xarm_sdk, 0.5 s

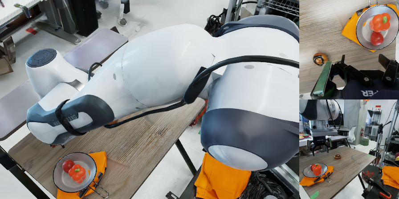R 694 189 103, 0 -1 -100, 18 98 -1, 89. Camera 233 384 830, 40 -50 -77, -78 -63 0
arm.set_servo_cartesian([693.5, 189.2, 103.4, -179.6, 0.3, 169.7])
arm.set_gripper_position(850)

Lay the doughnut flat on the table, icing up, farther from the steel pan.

arm.set_servo_cartesian([695.8, 122.1, 105.4, -180.0, -0.1, 171.5])
